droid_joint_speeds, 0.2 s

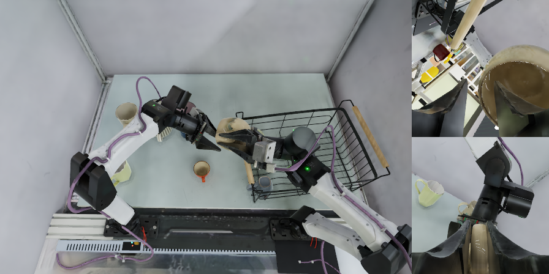R joints 39 51 46 18 -49 -34, 166 -24 374, 2 99 15, 72 -12 68, 16. L joints -33 91 82 -47 52 -78, 211 -17 274, -14 -86 -50, 53 -49 69, 30. Camera -174 -3 966, 51 4 -86, 2 -100 -3

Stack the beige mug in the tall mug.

[0.00, 0.00, 0.00, 0.00, 0.01, 0.00, 1.00, -0.01, 0.01, -0.02, 0.03, 0.00, -0.02, 1.00]
